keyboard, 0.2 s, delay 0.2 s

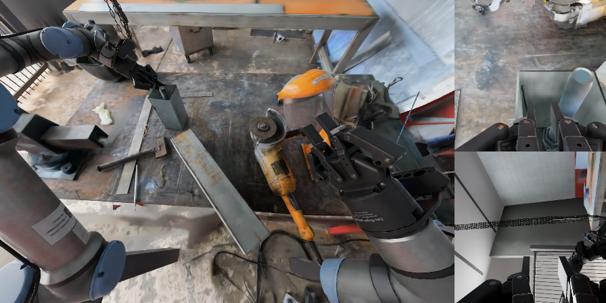R 143 213 167, -48 -22 85, -21 97 14, 30. L -304 444 581, 77 62 -13, -15 -2 -99, 18. Camera 655, -3 87 50, 100 3 0

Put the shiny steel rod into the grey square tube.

L> a5 r21 s11 k1 q2 j1
